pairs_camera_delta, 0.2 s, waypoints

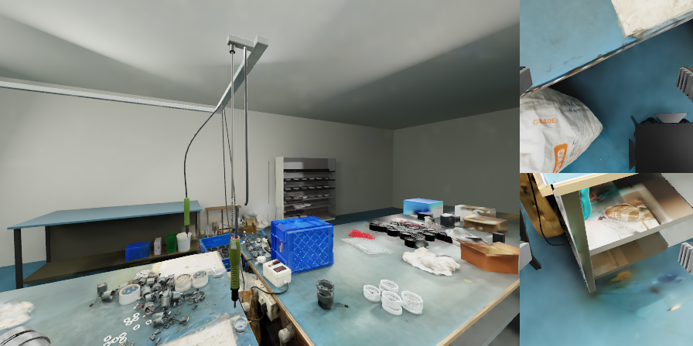R 409 584 307, 1 61 79, 100 -2 0, 92. L -390 567 389, 2 94 35, 100 -2 -1, 92. Base. Head 0 2. Camera 707, -1 -100 -3

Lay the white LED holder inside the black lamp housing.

R: position x=+0 y=+0 z=+0 rotation rx=-0.1 ry=+0.0 rz=+0.2 | L: position x=+0 y=+0 z=+0 rotation rx=+0.0 ry=+0.0 rz=+0.1 | base forward=+20 left=+6 turn_left=-1.7
